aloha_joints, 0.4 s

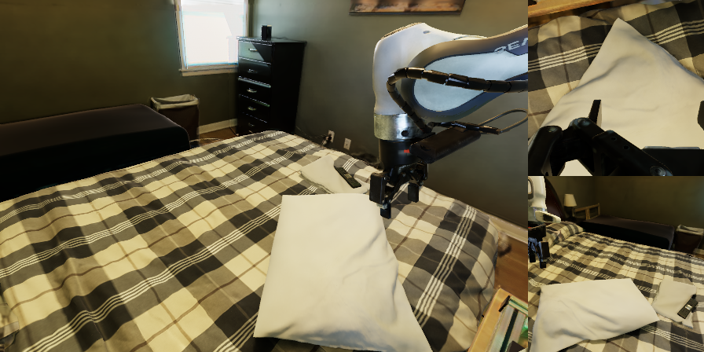R joints -2 -22 10 -143 0 105 16, 336 37 370, -27 -8 -96, 15 98 -13, 87. Camera 195 553 698, 65 -57 -51, -64 -77 5
[-0.036, -0.389, 0.170, -2.504, -0.006, 1.835, 0.279, 1.00]

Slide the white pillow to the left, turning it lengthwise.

[-0.075, -0.370, 0.086, -2.570, -0.085, 1.972, 0.063, 1.00]
